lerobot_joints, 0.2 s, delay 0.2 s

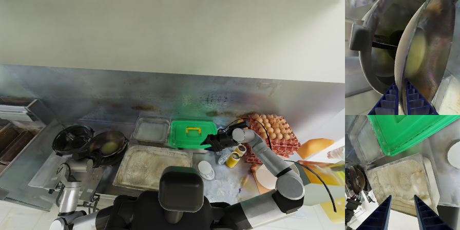R joints 34 -128 -52 -100 -152 59 -47, 398 -179 339, 26 56 -79, -36 -70 -62, 40. L joints 14 64 43 -110 72 77 -6, 364 530 195, 59 10 -80, 79 12 60, 13. Camera -79 -3 1144, 68 4 -73, 6 -100 0
{"right_j1.pos": 33.7, "right_j2.pos": -127.8, "right_j3.pos": -52.3, "right_j4.pos": -99.8, "right_j5.pos": -151.5, "right_j6.pos": 59.5, "right_j7.pos": -47.0, "right_grip.pos": 39, "left_j1.pos": 14.4, "left_j2.pos": 64.0, "left_j3.pos": 43.4, "left_j4.pos": -110.3, "left_j5.pos": 71.5, "left_j6.pos": 77.4, "left_j7.pos": -5.9, "left_grip.pos": 13}

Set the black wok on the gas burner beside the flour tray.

{"right_j1.pos": 33.7, "right_j2.pos": -127.8, "right_j3.pos": -52.3, "right_j4.pos": -99.8, "right_j5.pos": -151.5, "right_j6.pos": 59.5, "right_j7.pos": -47.0, "right_grip.pos": 38, "left_j1.pos": 14.1, "left_j2.pos": 62.9, "left_j3.pos": 42.6, "left_j4.pos": -109.6, "left_j5.pos": 70.6, "left_j6.pos": 77.0, "left_j7.pos": -4.8, "left_grip.pos": 0}
